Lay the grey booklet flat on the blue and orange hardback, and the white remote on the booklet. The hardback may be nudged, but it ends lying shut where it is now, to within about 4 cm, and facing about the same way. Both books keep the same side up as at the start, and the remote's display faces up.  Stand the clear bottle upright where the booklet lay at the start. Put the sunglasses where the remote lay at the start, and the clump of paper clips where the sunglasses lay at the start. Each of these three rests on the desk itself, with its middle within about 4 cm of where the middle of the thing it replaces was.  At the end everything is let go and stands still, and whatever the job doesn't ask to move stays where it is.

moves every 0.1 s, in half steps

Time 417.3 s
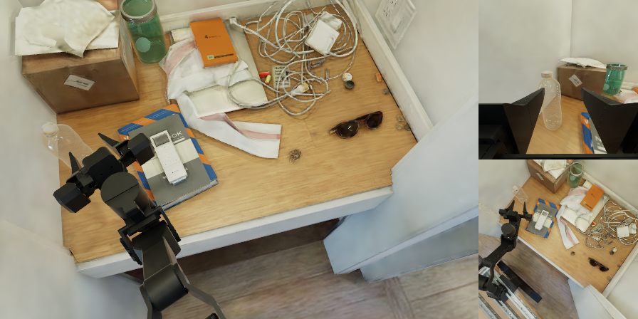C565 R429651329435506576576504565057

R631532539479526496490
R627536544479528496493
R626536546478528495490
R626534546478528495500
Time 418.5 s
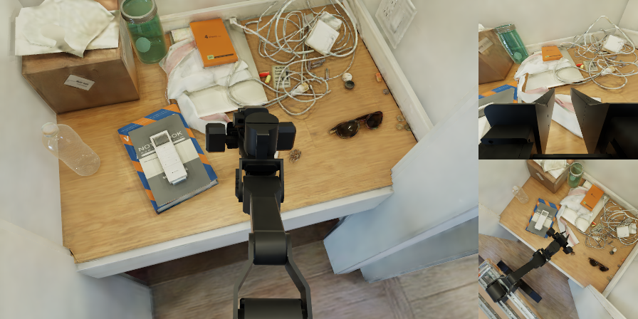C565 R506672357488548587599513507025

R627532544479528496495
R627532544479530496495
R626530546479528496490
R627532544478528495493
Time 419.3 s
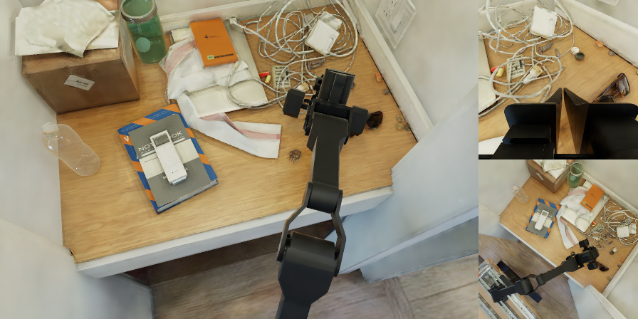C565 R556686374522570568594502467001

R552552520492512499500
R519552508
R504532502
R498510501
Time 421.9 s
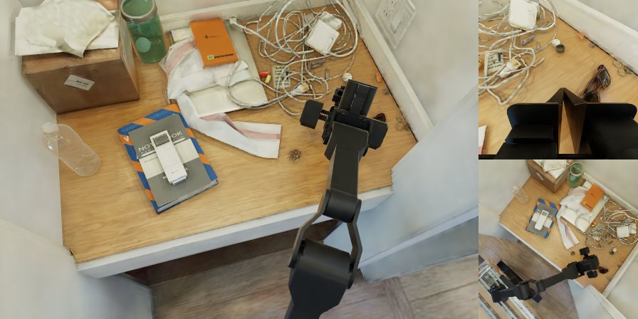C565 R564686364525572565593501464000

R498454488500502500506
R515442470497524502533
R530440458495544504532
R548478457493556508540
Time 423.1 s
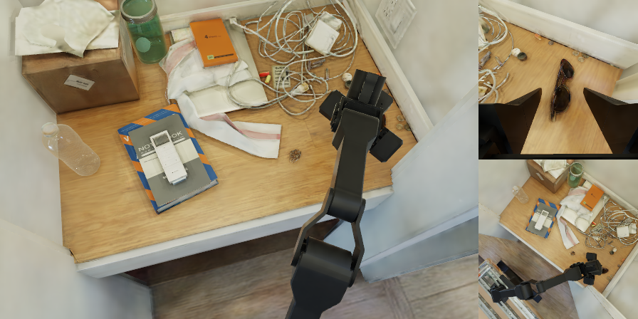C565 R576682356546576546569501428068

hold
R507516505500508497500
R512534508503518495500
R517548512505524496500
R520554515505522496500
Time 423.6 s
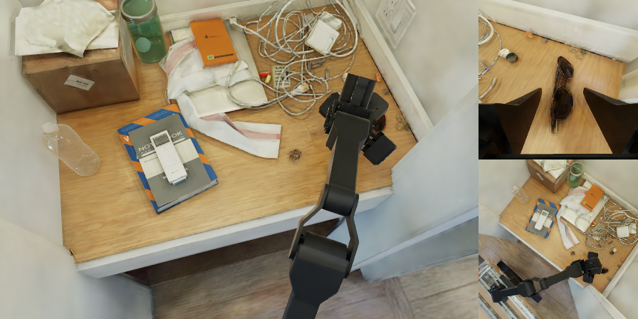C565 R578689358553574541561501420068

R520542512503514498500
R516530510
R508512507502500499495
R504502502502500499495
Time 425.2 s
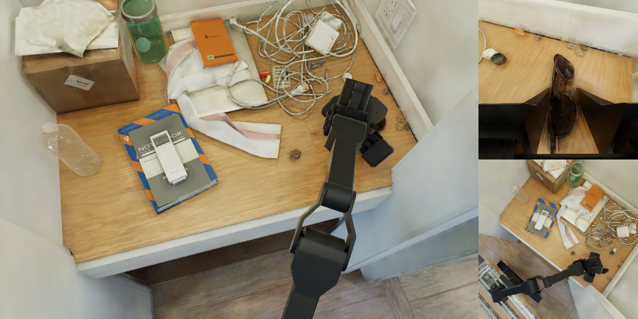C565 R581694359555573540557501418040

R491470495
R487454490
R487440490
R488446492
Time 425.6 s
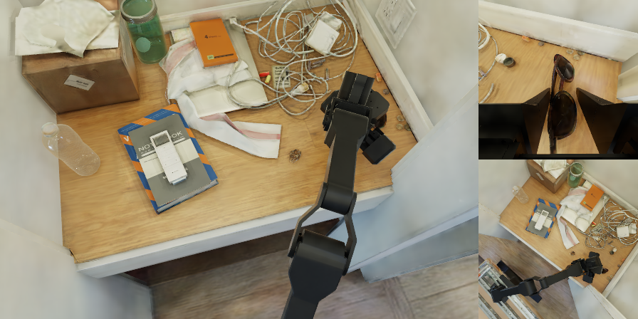C565 R578686358555574539557501418040

R492458493
R496480495
R500490500
hold
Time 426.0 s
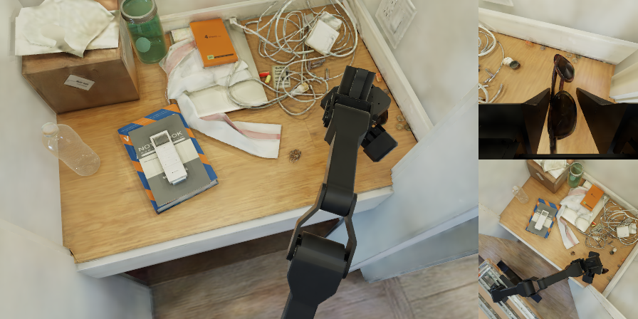C565 R577682357555573539557501418040

R501496502
R502496499
R500494500
hold
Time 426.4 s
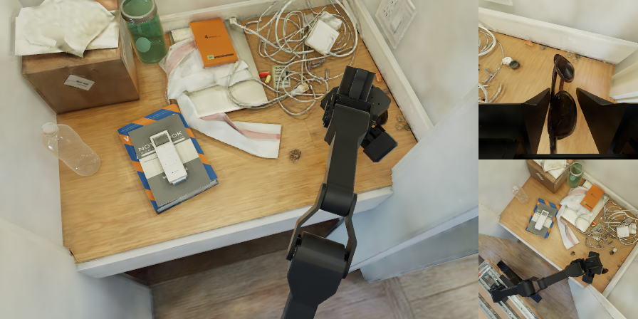C565 R577682357555573539557501418040

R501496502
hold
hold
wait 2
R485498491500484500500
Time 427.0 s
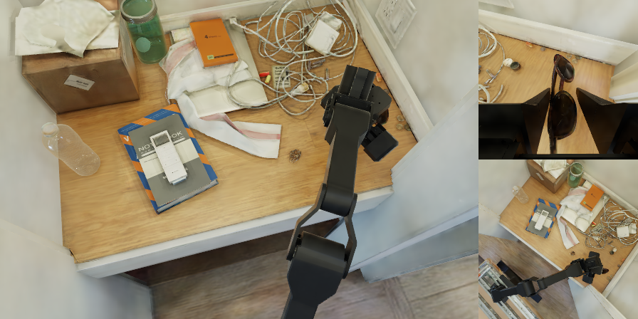C565 R577682357555573540558501419040

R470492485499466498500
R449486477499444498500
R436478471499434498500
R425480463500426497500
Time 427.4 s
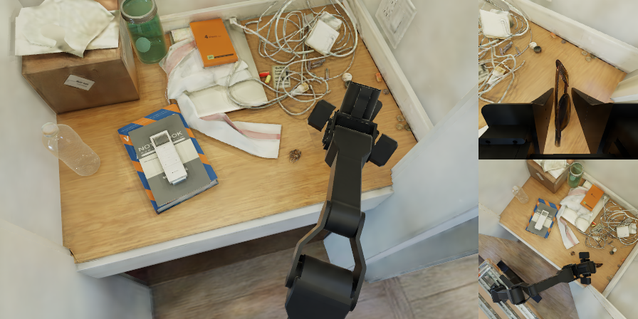C565 R567678352536573558584501446032

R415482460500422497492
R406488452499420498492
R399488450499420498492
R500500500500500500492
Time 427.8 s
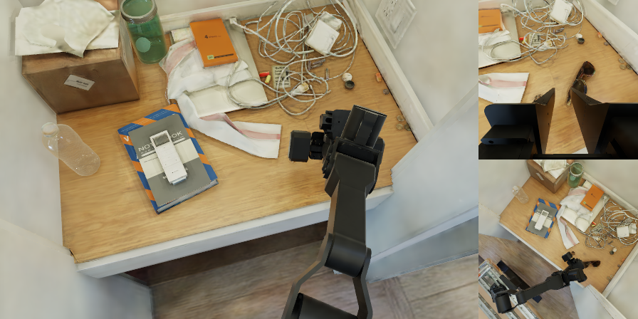C565 R550675344505573568600501492015

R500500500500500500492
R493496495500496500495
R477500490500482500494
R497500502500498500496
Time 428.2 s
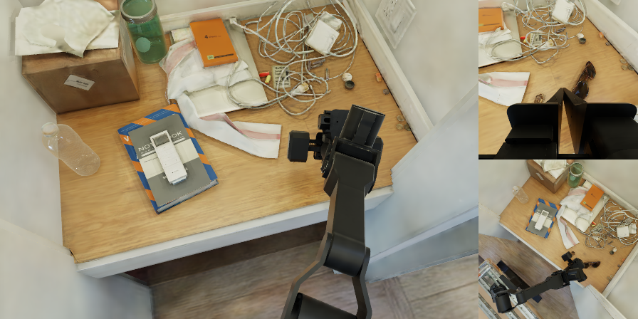C565 R550675344505574568600501493000

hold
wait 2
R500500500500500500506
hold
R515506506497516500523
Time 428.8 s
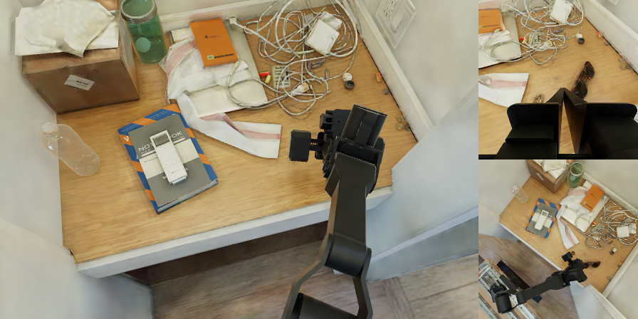C565 R551675344506574568600501490004

R531512514494530502523
R549522520488550504540
R561524523487560506528
R552520517488554504535
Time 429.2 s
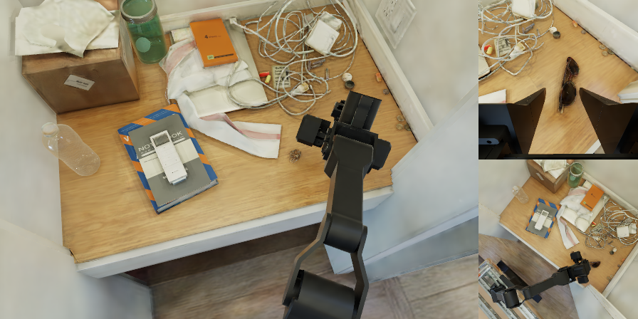C565 R561680348525579556591501458058

R538516513491540505516
R521508507494520502508
R507502502498506501500
hold
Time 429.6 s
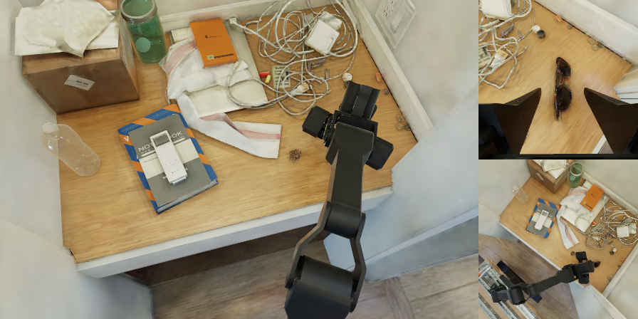C565 R564681349531581550584500446070

hold
hold
hold
R504518505500502500500
R510536510498504501500
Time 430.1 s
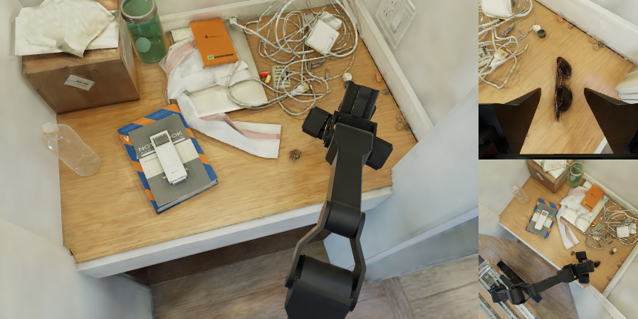C565 R564683350531581550584501446070

R515552516
R517560518498504501500
R514548517
R508534514
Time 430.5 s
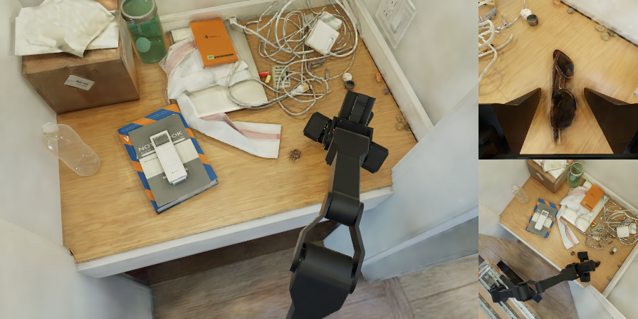C565 R567694352532582548583500444070

R503514508500500500495
R502504503500500500495
R500502503500500500492
R498502501500500500492
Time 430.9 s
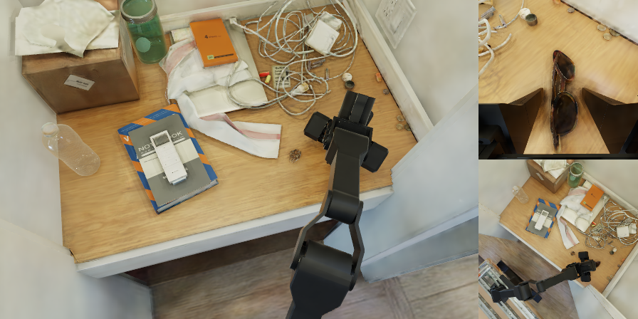C565 R568695353532582548583500444057

R500502500500500500492
R499502498500500500492
R498502501500500500492
R500502500500500500492
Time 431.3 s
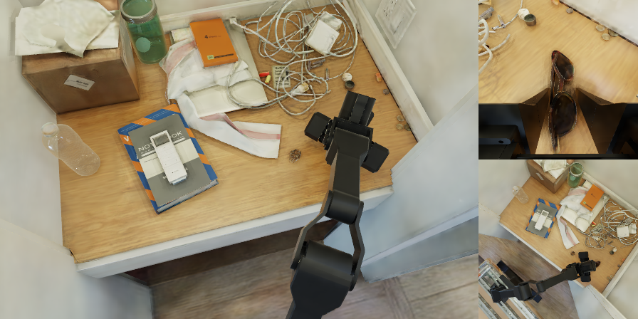C565 R568695353533581548583500444043

R498500501500500500492
R499502498498500501492
R500500500500500500492
R500500500500500500495
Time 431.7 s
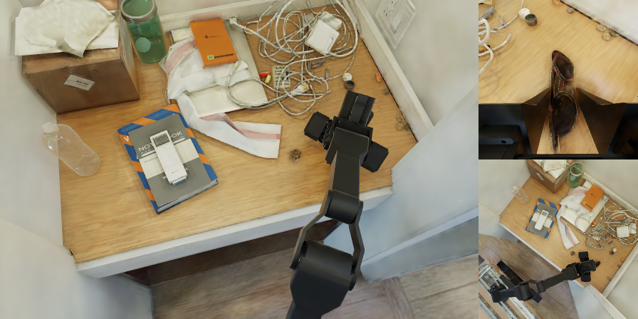C565 R568695353532581548583500444039

R500500500500500500495
R498484497500500500506
R495468491
R494450487
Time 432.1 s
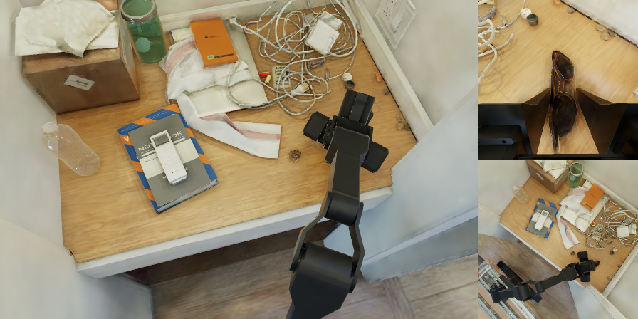C565 R567692352532582548583500445039

R494438489
R494448489
R494458492
R499476496
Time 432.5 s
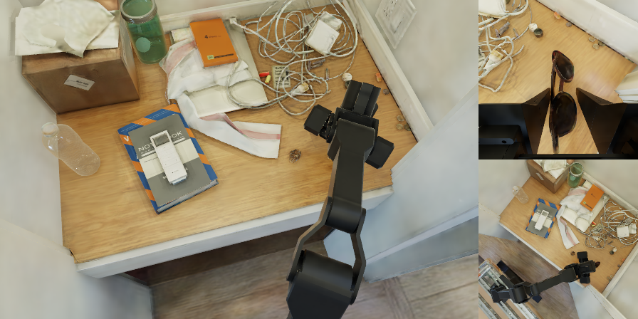C565 R565683350531582548583500445039

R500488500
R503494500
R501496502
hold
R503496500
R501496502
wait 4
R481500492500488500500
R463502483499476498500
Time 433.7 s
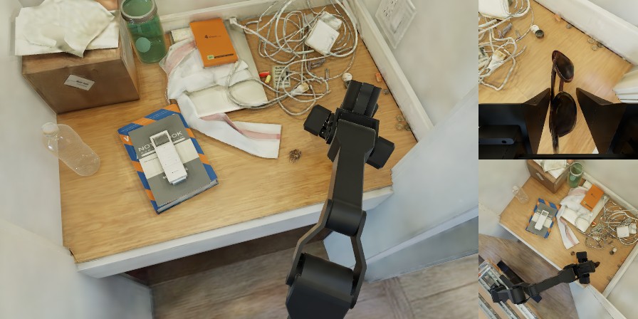C565 R564682349530582549585500448039

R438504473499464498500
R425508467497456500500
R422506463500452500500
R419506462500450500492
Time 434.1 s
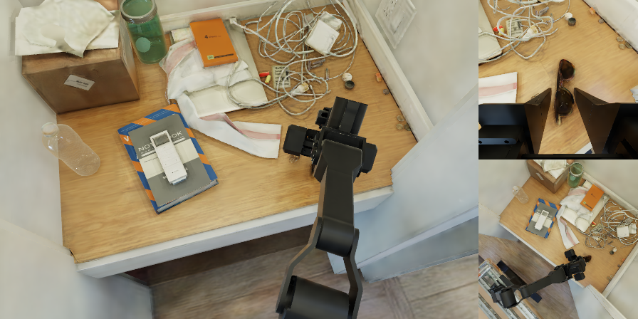C565 R549682343514582556597500476030

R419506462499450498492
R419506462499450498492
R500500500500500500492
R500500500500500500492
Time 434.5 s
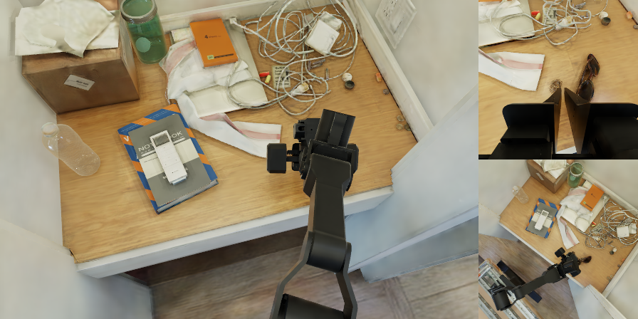C565 R541682339503582558600500495010

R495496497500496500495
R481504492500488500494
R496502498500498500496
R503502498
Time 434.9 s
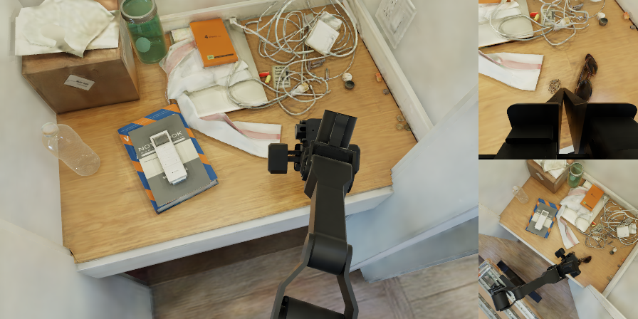C565 R539682338502581558600499498000

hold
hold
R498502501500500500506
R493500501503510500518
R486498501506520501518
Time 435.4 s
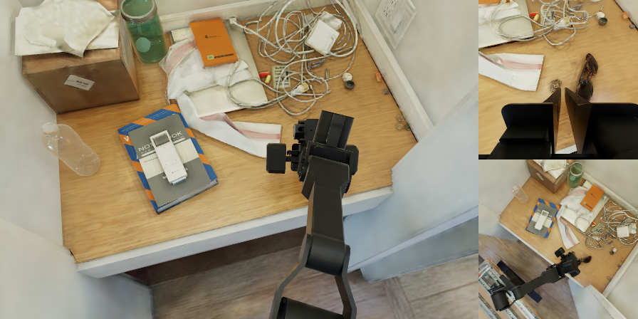C565 R538682338502581558600499497006

R478498502508530501534
R477496503510536500519
R480494503508530501523
R484496502507524502509
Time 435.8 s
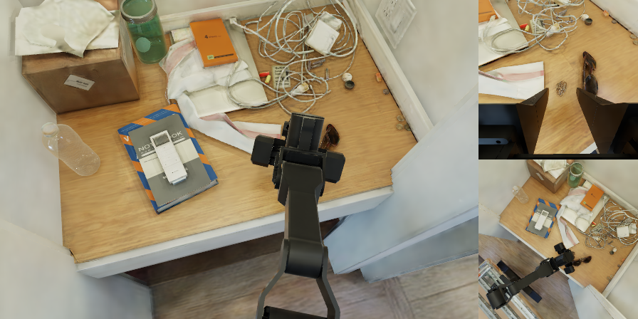C565 R534681339516577561596501473049

R494498499503512500507
hold
hold
hold
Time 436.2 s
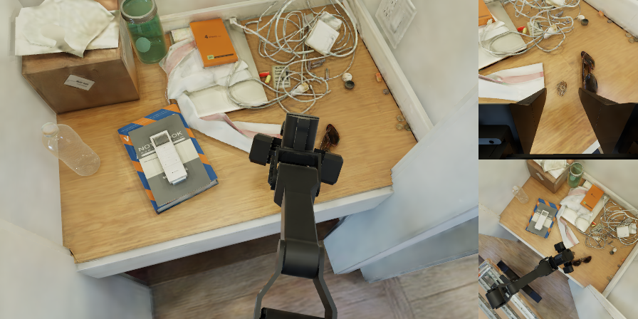C565 R534681339519577561595500470052

hold
hold
R503516510
R507532518
R510546525
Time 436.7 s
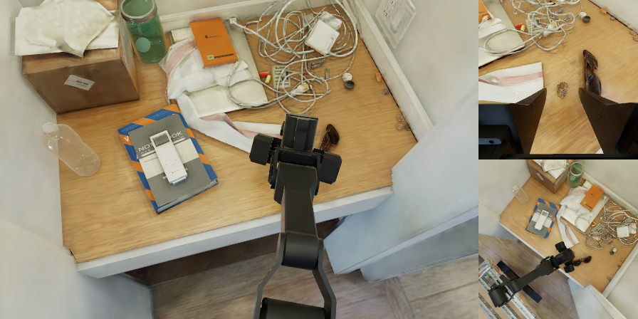C565 R534685341519577561595500470052

R510552528
R510542525
R507532518
R502516509501500502495
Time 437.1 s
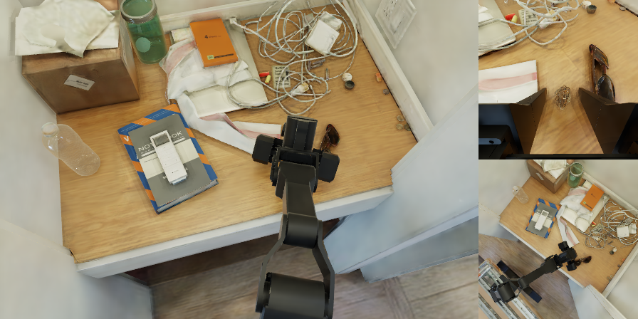C565 R536693345519577561595500470051

R500506503500500500495
R500500500500500500492
R500500500500500500492
R500500500500500500495
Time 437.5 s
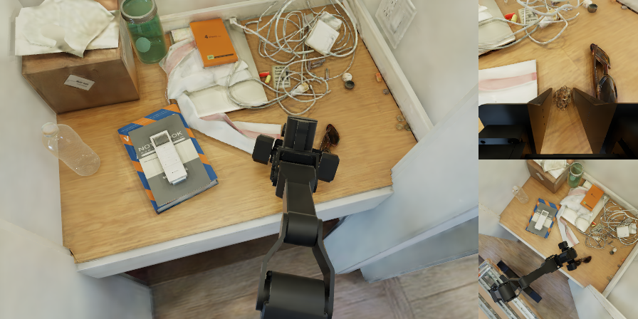C565 R536693345519577561595501470033

R500500500500500500492
R500500500500500500492
R500500500500500500492
R500500500500500500492
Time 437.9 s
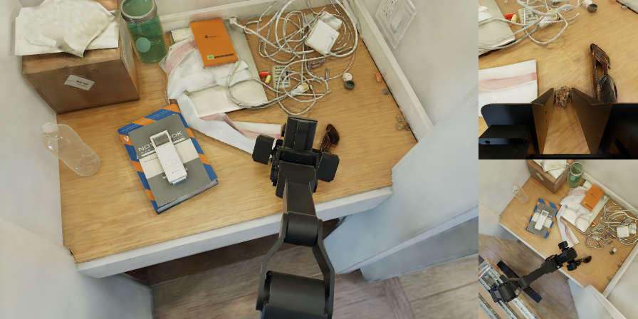C565 R536693345519577561595501470019

R498500501500500500492
R500500500500500500495
R500500500500500500492
R500500500500500500495
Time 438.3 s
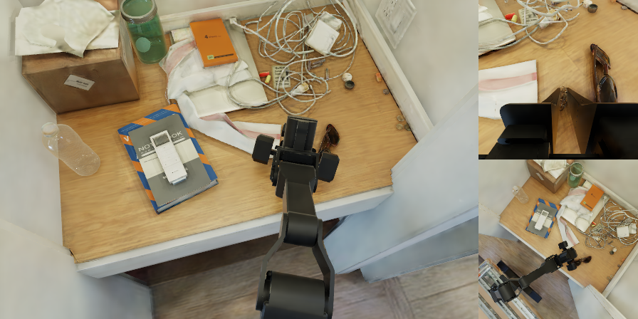C565 R536693345519577561595501470008

R500500500500500500495
R500500500500500500495
R500500500500500500495
R500500500500500500506
hold
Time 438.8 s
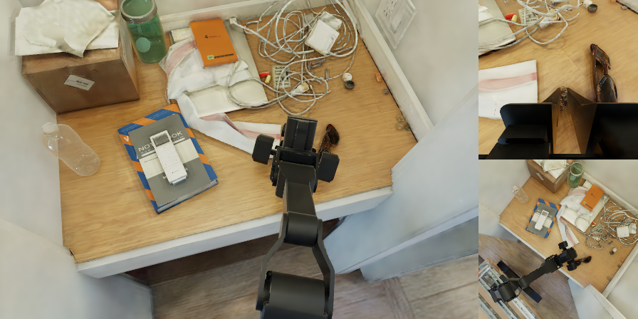C565 R536693345519577561595501470007

R498486497
R498470491
R496452485
R493444482
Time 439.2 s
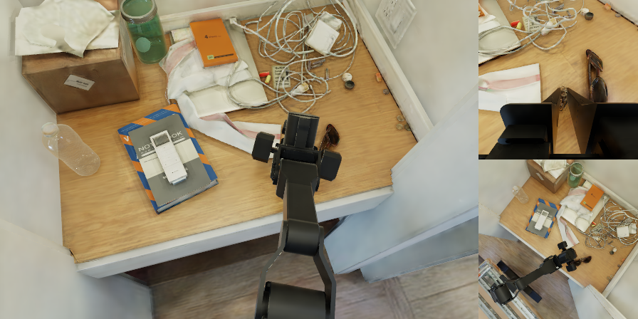C565 R535687343519577561595501470007

R496452485
R498462488
R501480494
R500492500
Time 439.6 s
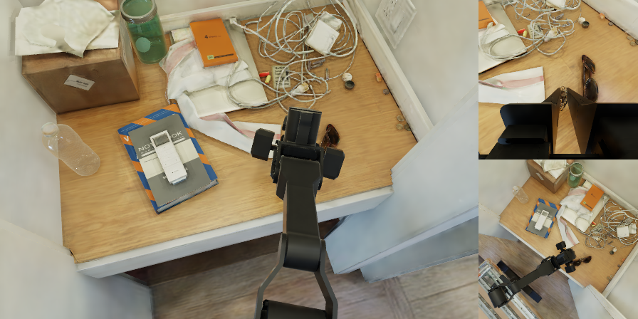C565 R534680342518577561596501470007

hold
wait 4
R523500510500504500500
R546498519
R580498533500510500500
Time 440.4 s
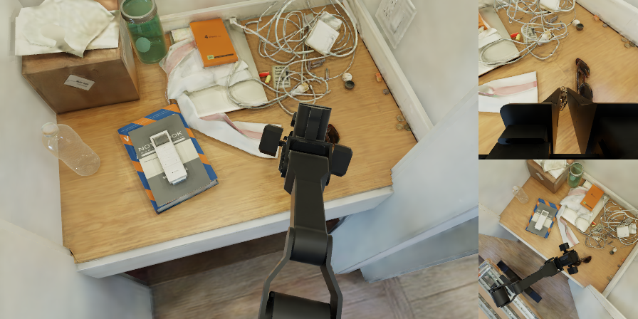C565 R541680344520577561595501467007

R599500544500512500500
R612498551502514499500
R617498550502512499500
R612504551500512500500
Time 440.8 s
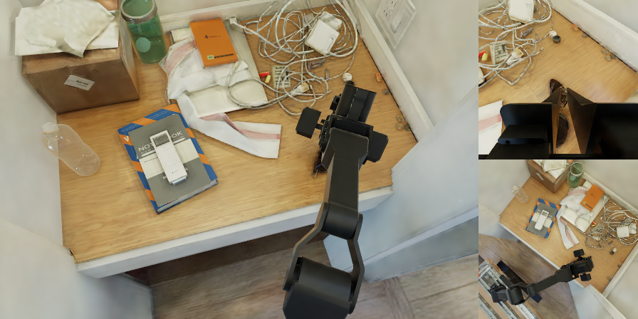C565 R563681354526577559591500459007

R608512549500512500500
R580532539500510500500
R546552529
R521554519
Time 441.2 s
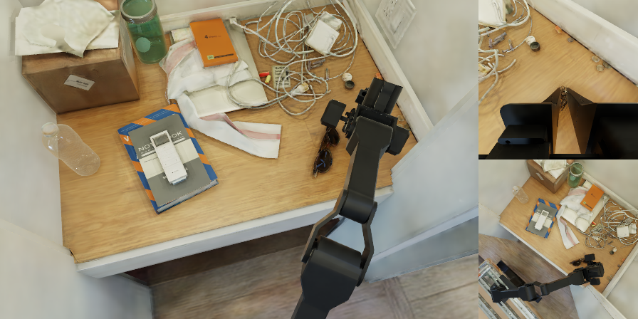C565 R577689361529577556589500454007

R512544511
R502522506502500499540
R500506503503500500540
R498500501500500500529
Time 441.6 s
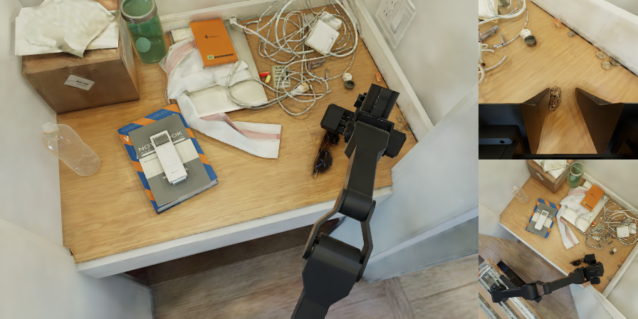C565 R578693362529577557589500454046

R500500500500500500507
hold
hold
hold
